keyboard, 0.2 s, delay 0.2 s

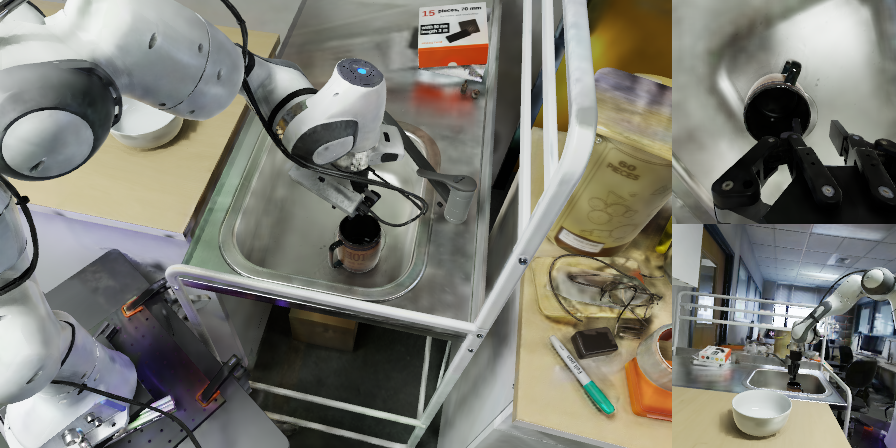R 16 816 608, -5 100 3, -80 -6 60, 37. Camera 809, 0 82 57, 100 0 0

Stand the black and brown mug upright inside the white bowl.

> x1
